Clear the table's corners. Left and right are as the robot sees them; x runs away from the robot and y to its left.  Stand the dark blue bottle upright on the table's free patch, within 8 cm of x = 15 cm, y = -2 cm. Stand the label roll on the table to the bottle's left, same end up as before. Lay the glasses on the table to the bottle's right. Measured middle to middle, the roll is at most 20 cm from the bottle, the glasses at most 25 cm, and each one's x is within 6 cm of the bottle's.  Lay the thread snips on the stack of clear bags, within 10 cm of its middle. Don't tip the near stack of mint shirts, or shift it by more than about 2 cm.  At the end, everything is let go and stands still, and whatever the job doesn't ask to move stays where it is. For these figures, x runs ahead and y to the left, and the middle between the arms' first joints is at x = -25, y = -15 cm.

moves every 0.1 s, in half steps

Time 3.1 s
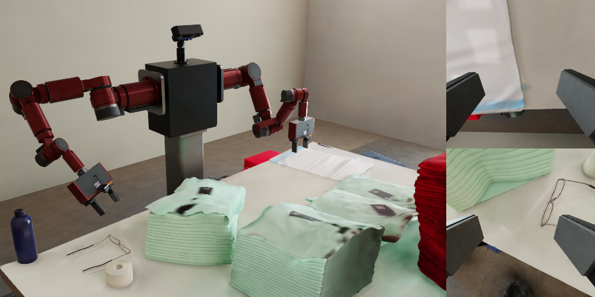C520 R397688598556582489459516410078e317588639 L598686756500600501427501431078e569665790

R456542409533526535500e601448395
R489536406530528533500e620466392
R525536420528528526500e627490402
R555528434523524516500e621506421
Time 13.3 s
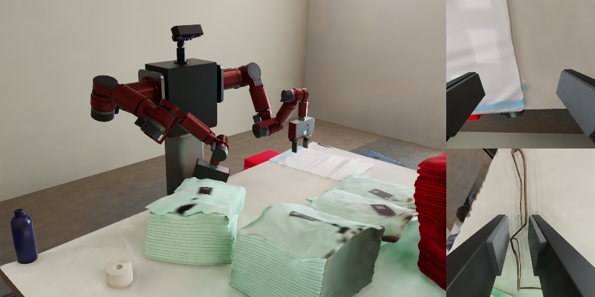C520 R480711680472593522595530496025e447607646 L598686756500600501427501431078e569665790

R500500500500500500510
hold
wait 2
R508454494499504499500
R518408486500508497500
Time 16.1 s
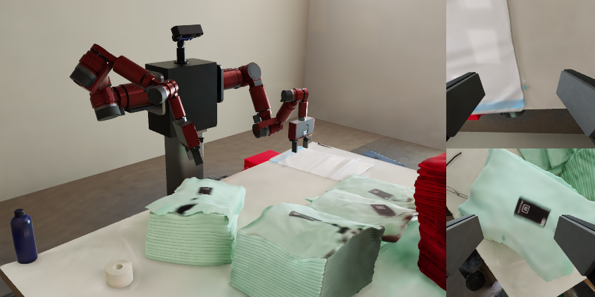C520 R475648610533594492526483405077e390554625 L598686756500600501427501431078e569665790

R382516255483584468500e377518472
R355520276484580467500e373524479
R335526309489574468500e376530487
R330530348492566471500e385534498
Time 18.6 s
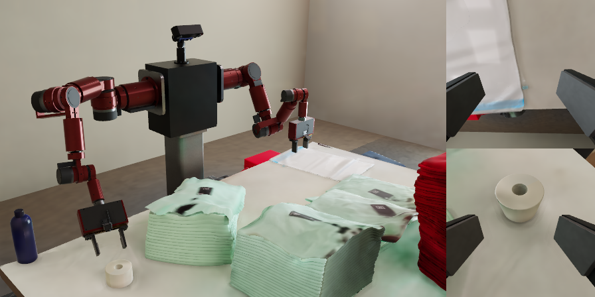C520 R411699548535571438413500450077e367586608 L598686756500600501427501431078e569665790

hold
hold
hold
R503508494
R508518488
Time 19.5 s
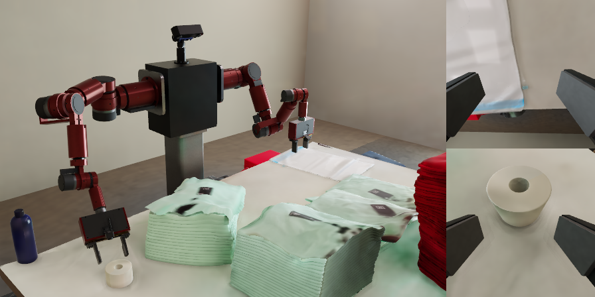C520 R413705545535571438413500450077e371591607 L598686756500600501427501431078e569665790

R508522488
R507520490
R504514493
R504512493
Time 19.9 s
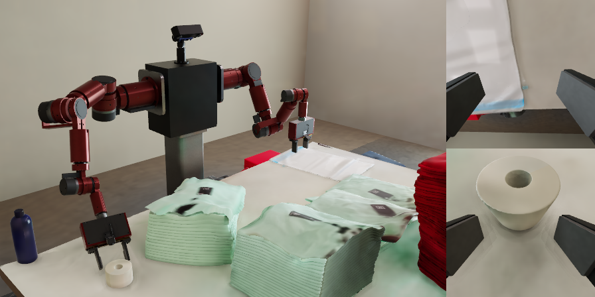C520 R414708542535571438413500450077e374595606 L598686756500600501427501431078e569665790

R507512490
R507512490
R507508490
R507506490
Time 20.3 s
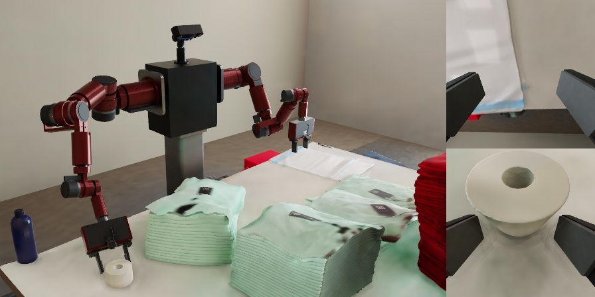C520 R416710540535571438413500450077e375598605 L598686756500600501427501431078e569665790

R507504490
R507504493
R505502494
R504502493
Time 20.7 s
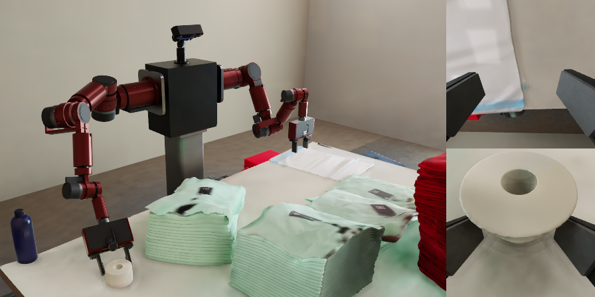C520 R417711538535571438413500450077e376599605 L598686756500600501427501431078e569665790

R503500494
R503500494
R504500493
R505500494
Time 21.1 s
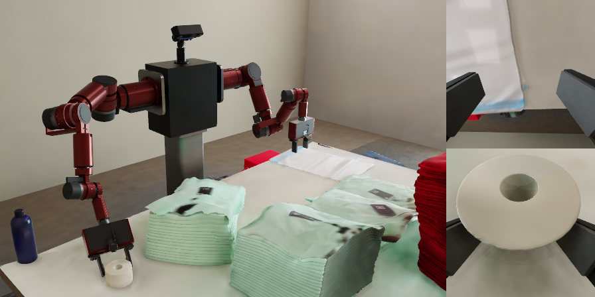C520 R418711537535571438413500450077e377600605 L598686756500600501427501431078e569665790

hold
R500500500500500500460
R500502500500500500460
R500500500500500500460
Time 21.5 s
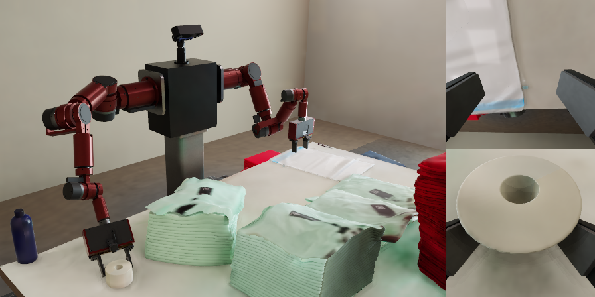C520 R418711536535571438413500450076e377600605 L598686756500600501427501431078e569665790

R500500500500500500460
R500500500500500500460
R500488500
R500476500
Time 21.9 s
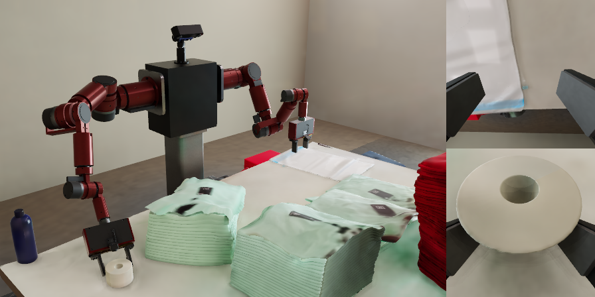C520 R418710537535571439413500450076e376599605 L598686756500600501427501431078e569665790

R500482497
R500494497
hold
hold
R500454500
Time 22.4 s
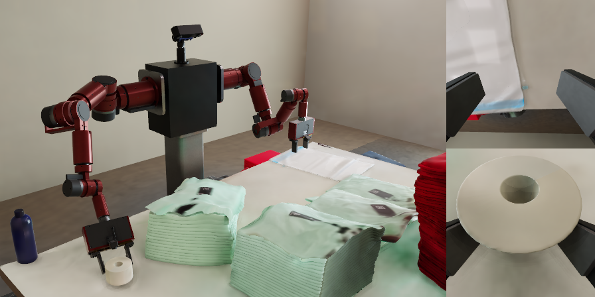C520 R418707537535571439413499450076e374596606 L598686756500600501427501431078e569665790

R500410500
R501390493500498497490
R501390496
R504388496
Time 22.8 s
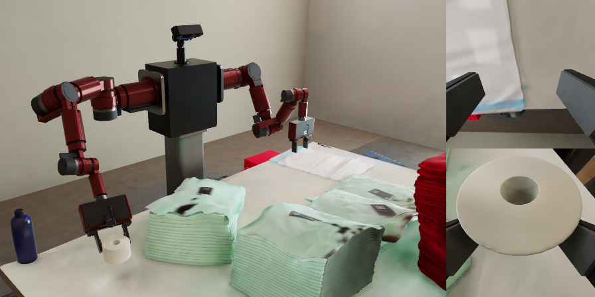C520 R418686537535572440414500449077e364582610 L598686756500600501427501431078e569665790

R508390500497498497490
R523394507497494497490
R535398515499490499490
R552406526499478499490
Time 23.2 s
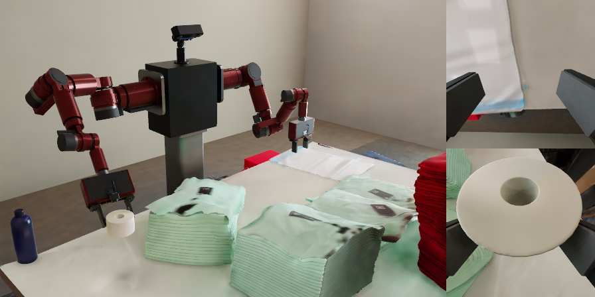C520 R422667539538572441416500446077e356573615 L598686756500600501427501431078e569665790

R562416532499470499490
R564432537500472497490
R571440541500472497490
R542468525501484499490
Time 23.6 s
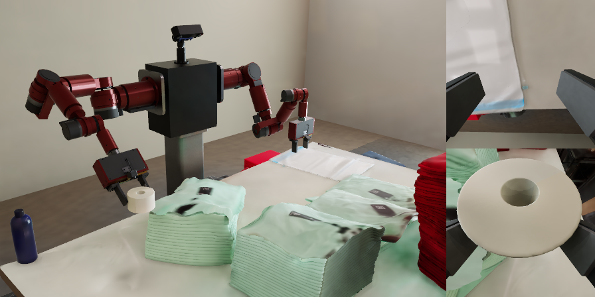C520 R436652547551571451431500428077e349574617 L598686756500600501427501431078e569665790

R510492507
hold
hold
R510500504499498501490e507498498
R537498512499492501490e522496493
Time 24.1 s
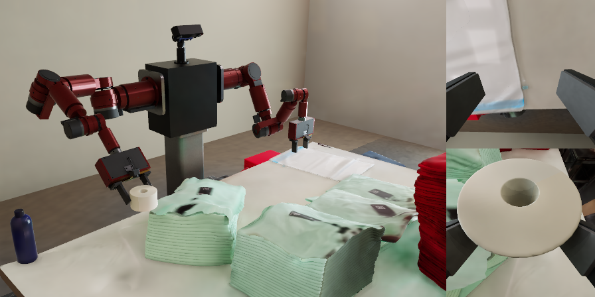C520 R439651549552571452433500426077e351574616 L598686756500600501427501431078e569665790

R576494529497484500490e545494487
R610494549496476502490e566492481
R638496569497470503490e585492480
R659496593497466503490e605492482
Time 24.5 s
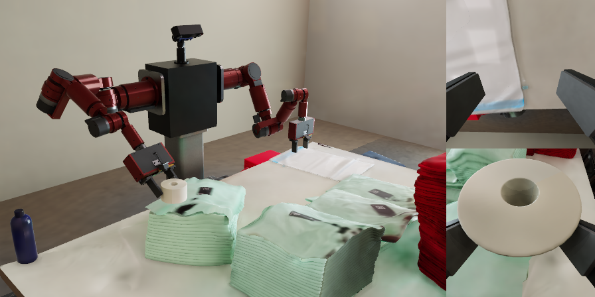C520 R464649560559571461447497415077e365572613 L598686756500600501427501431078e569665790

R674500621497460503490e618492489
R681502649497456503490e629496498
R678506673499454504490e636498511
R668510696500452503490e638500523
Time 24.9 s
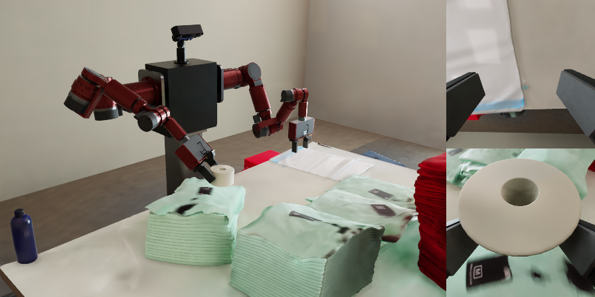C520 R501650593567572480477495403077e392571614 L598686756500600501427501431078e569665790

R653512715501452501490e635504536
R631514727501454501490e628508546
R607514733501456501490e619510554
R583512727503458500490e605510560
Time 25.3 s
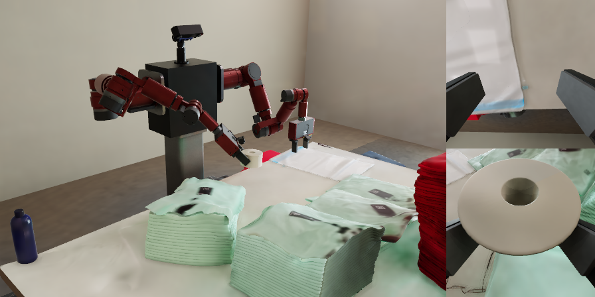C520 R525652634569572501506496400077e415573622 L598686756500600501427501431078e569665790

R561510712504462501490e589510562
R540510688504466501490e575510560
R524506657503472500490e558508553
R511506616501480501490e540506539
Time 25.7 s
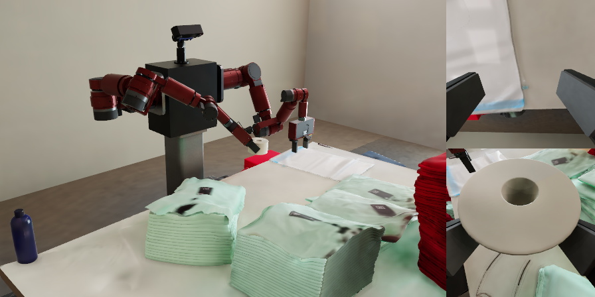C520 R535654676566572521531499405077e431574634 L598686756500600501427501431078e569665790

R506502568501488501490e524504524
R503502527e509502508
R500500506
hold
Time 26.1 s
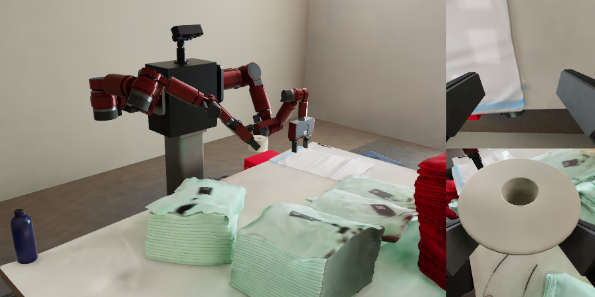C520 R535654682565572524535500406077e434575637 L598686756500600501427501431078e569665790

hold
hold
R506522503e509512505
R516576512500502503490e533544517
R520640532499502507490e558586534
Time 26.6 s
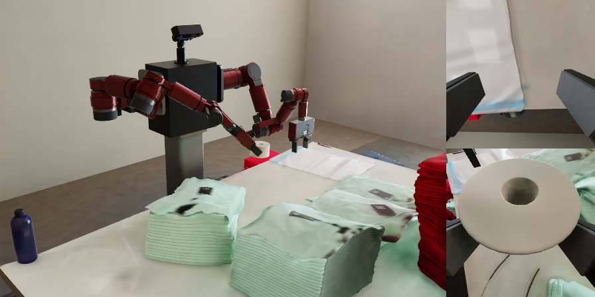C520 R538665683564573522533500406077e439582640 L598686756500600501427501431078e569665790

R520678561499498507490e570618553
R517686594502494504490e566634573
R511664621503492500490e552630588
R508626631503490494490e537610593
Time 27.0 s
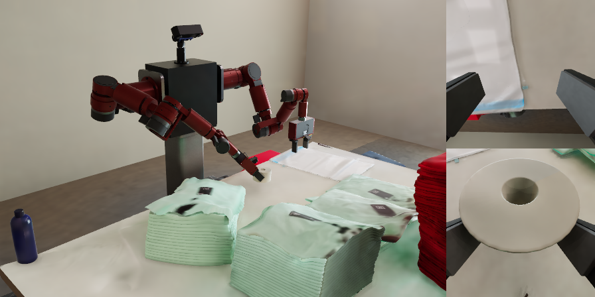C520 R542700701564573525536500407076e451606653 L598686756500600501427501431078e569665790

R506582619502490491490e521582581
R501542579503494494490e510548552
R500514535e502518521
R500502508
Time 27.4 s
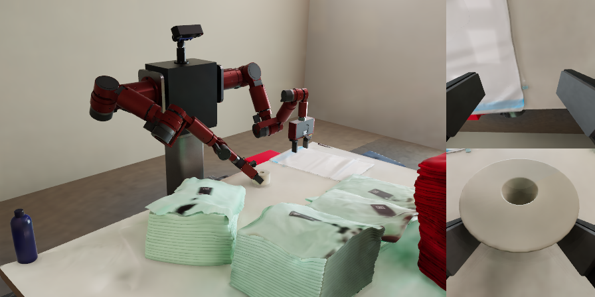C520 R543708715565571528540499408076e453616664 L598686756500600501427501431078e569665790

hold
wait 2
R500504500
R499508501
R499510501
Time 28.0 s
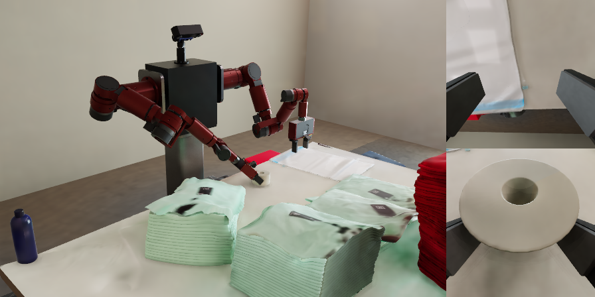C520 R543709715565571528540500408076e453617664 L598686756500600501427501431078e569665790

R500510500
R500506500501500501514
hold
hold
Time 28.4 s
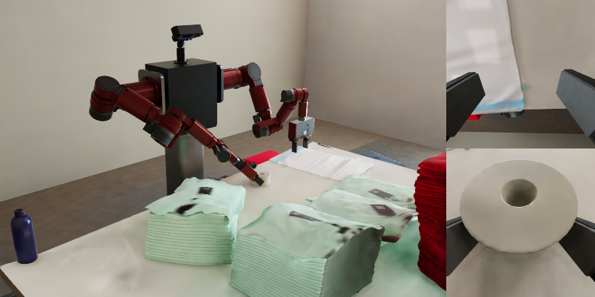C520 R543710715565571528540500408081e453619663 L598686756500600501427501431078e569665790

hold
hold
hold
hold
R471464487
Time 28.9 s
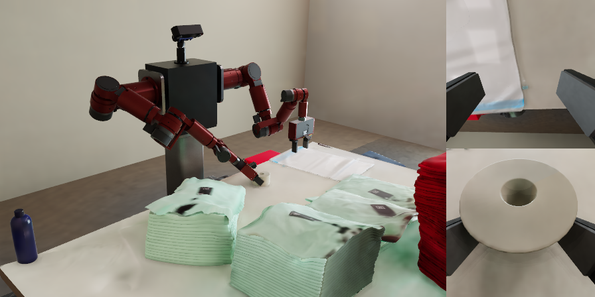C520 R541709715565571529539501408080e453615663 L598686756500600501427501431078e569665790

R441428476
R454412453493504499500
R469406448493512499500
R466416434493520496500
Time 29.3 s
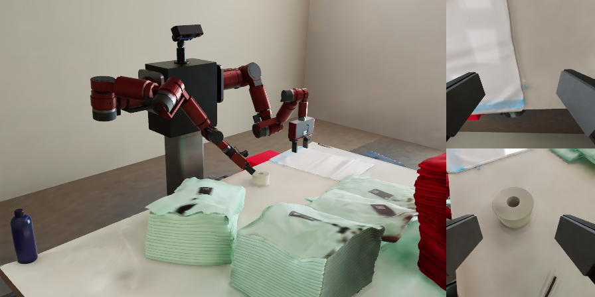C520 R531691707567571523532501405080e451587666 L598686756500600501427501431078e569665790

R458430418493528496500
R453434412493530496500
R452434413493530496500
R452434413493530496500e459424525
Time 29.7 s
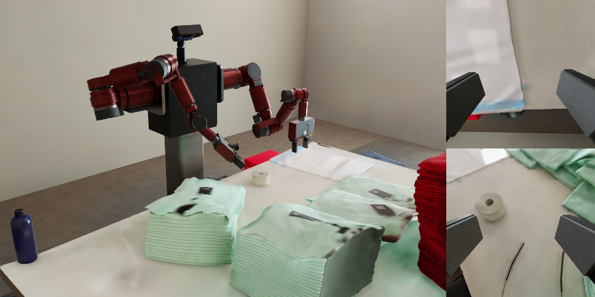C520 R521678689572570505510496401080e444566676 L598686756500600501427501431078e569665790

R454434414494530497500e457432515
R454434414497532497500
R454432414496530496500
R452434416494530495500
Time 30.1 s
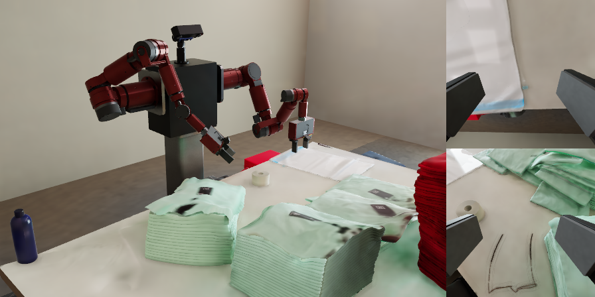C520 R512666673572569489490494401080e436554680 L598686756500600501427501431078e569665790

R452432416494532495500
R452434416496532496500
R454432414496530496500e444454511
R474460452497518497500
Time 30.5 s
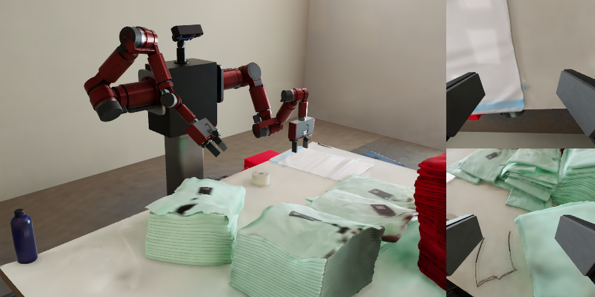C520 R501652655569566469466491406080e425544684 L598686756500600501427501431078e569665790

R495486487
hold
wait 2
R491502481501506499500e500500492
R465508428504524498500e503502479
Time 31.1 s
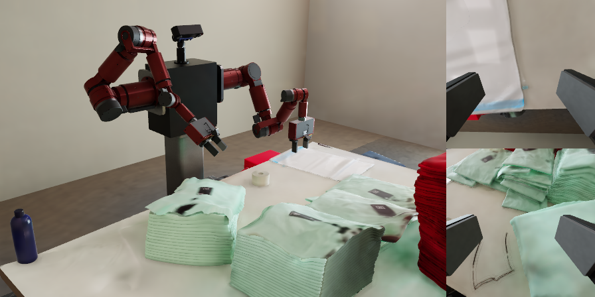C520 R499651650567565465460492409080e424543683 L598686756500600501427501431078e569665790

R426516365506548497500e505506464
R382518317503566494500e508512450
R336518294498578493500e509516440
R299512296494582492500e507520436
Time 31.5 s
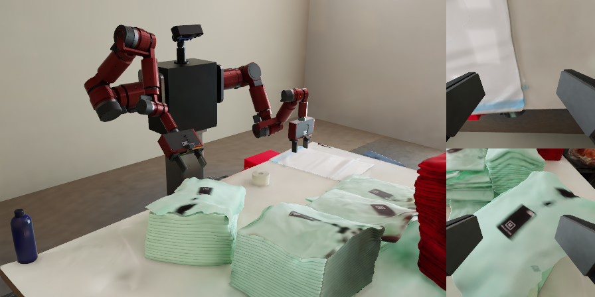C520 R476654615550562440425495434080e425545675 L598686756500600501427501431078e569665790

R278502319488580495500e504520439
R282492356484572499500e502520445
R318488402486556501500e499516456
R387492449492534500500e500510473
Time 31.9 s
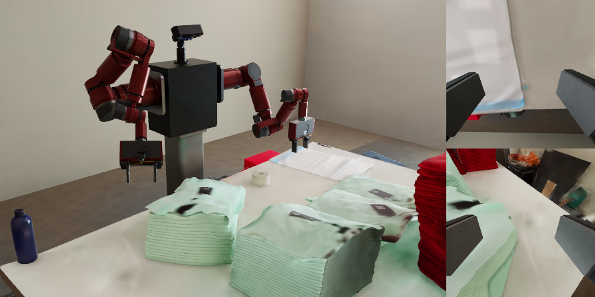C520 R430652583511553416402493483080e426549663 L598686756500600501427501431078e569665790

R455496484497512500500e499504489
R491500498
hold
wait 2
R484510494501506499500e502508489
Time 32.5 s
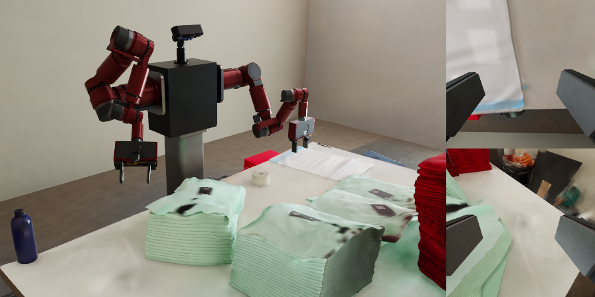C520 R426652582508553415401493487080e426551660 L598686756500600501427501431078e569665790

R439538475504526493500e505526450
R379572458507548490500e503552408
R319600455507562490500e497580378
R273606467503572494500e487604369
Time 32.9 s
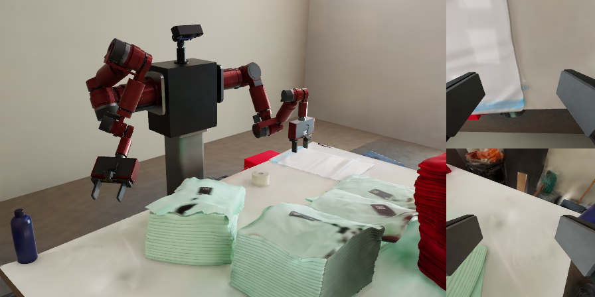C520 R396667573480555419403502525080e425563643 L598686756500600501427501431078e569665790

R247594489497572503500e476616378
R256568510491564510500e468616398
R296540519489550512500e465598425
R372520519493530510500e474562457
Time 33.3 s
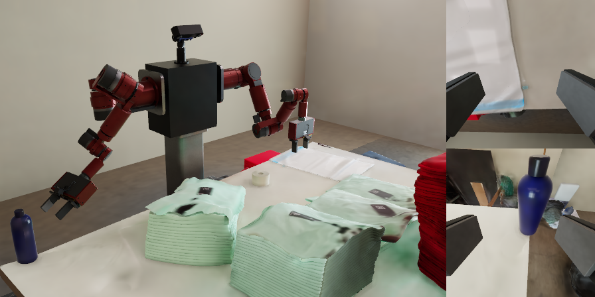C520 R351679574446548431422501562080e420583624 L598686756500600501427501431078e569665790

R448506510497510506500e489524485
R490502505
R499500501
hold
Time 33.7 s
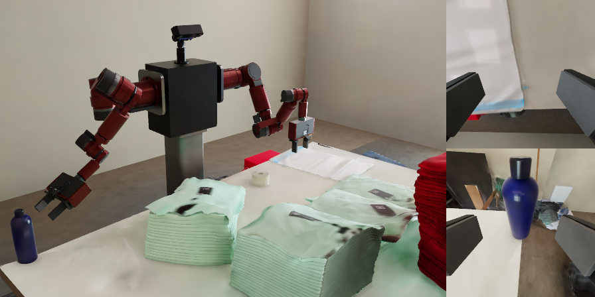C520 R348679575443547432423500564080e418586622 L598686756500600501427501431078e569665790

hold
R493504493
R485506484
R482508481
R481508482501502499500
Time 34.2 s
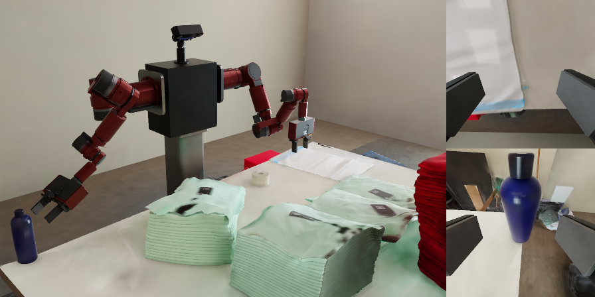C520 R345681572443547432423500564080e416587620 L598686756500600501427501431078e569665790

R481508482
R481506480
R482506481
R482508481
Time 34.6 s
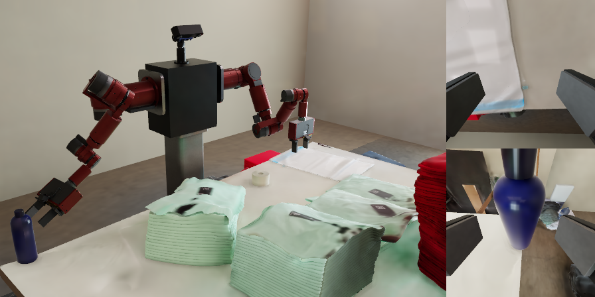C520 R342682568443548433424500565080e413588618 L598686756500600501427501431078e569665790

R482508481
R482508481
R482508481
R482508481
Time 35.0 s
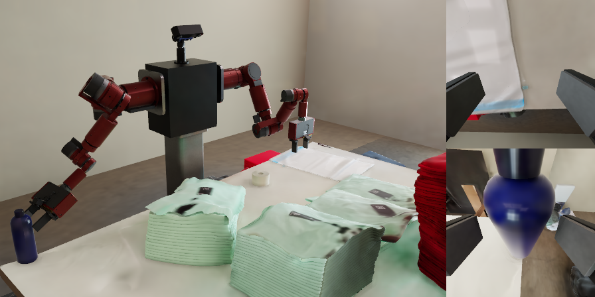C520 R338684564443548433424500565080e409590616 L598686756500600501427501431078e569665790

R482506481
R484506482
R484504485
R484502485
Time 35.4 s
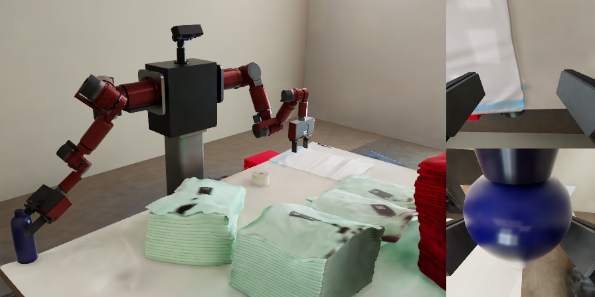C520 R335685560443548433424500565080e406591614 L598686756500600501427501431078e569665790

R491502492500500500460
R497500497500500500460
R500500500501500501460
R500500500501500501460
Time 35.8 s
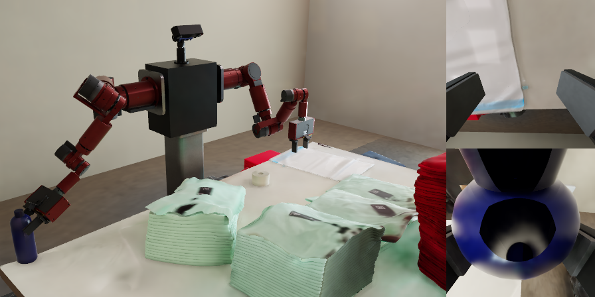C520 R334685559443548433424500565064e405590614 L598686756500600501427501431078e569665790

R500500500500500500460
R515462498500492500490
R532426494500486500490
R560420487497478500490
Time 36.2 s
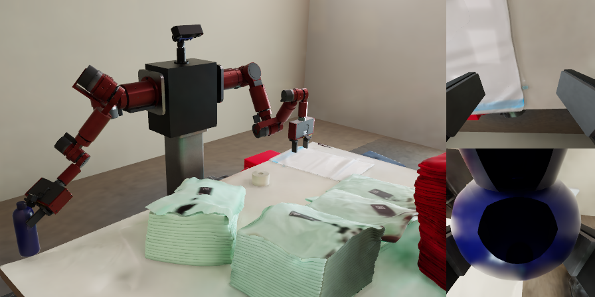C520 R339676559448548429419499558064e405582617 L598686756500600501427501431078e569665790

R583432486497470500490
R589436486499470499490
R587436485499470499490
R590434484499468499490
